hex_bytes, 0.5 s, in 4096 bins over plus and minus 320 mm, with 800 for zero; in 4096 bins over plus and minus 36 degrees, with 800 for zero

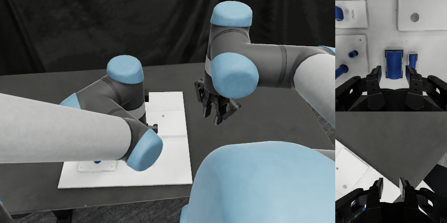R 123 549 493, 0 100 0, 67 0 -74, 30. L -93 661 469, -1 100 0, 100 1 4, 44. Camera 726, 0 74 68, 100 0 0

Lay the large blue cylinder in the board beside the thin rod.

800800800800800800A498217DA7F58008008007A7
